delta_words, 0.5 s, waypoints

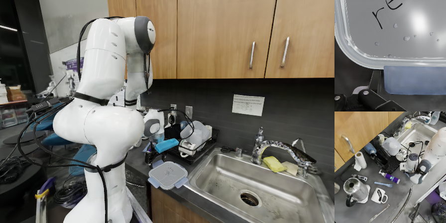R -64 500 698, 0 100 -1, -75 -1 -67, 89. Camera 638, 0 24 97, 100 1 0

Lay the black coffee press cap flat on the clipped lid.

R left 3 up 7 away 4 tipaway 1 ccw 1
